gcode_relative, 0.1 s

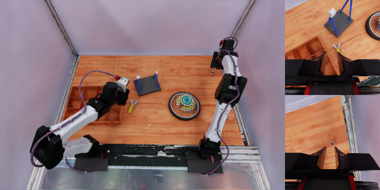R 556 -459 85, 58 -15 -80, -25 -97 0, 31. L 288 138 136, 74 -37 -56, -47 -88 -3, 39. Camera -181 8 936, 51 3 -86, 2 -100 -2

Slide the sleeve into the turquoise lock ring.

T1 G91 G1 X0.3 Y0.0 Z-0.6 A0.0 B0.0 C0.0 S31.1
T2 G91 G1 X0.0 Y0.0 Z0.0 A0.0 B0.0 C0.0 S39.2
